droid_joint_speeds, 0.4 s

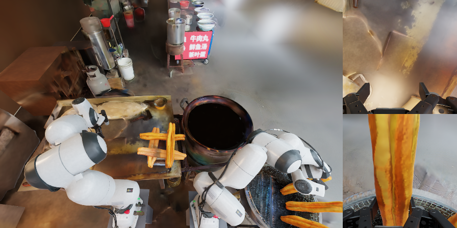R joints -44 46 -33 -106 130 162 -116, 149 -955 76, 22 -66 -72, -94 -35 4, 59. L joints 1 -6 31 -138 5 133 86, 406 504 232, 0 1 -100, -85 -53 0, 90. Camera -120 -38 1156, 62 2 -78, 4 -100 0

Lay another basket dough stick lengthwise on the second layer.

[-0.01, 0.00, 0.01, 0.00, 0.00, 0.00, -0.01, 0.34, 0.00, 0.00, 0.00, 0.00, 0.00, 0.00, 0.00, 0.00]
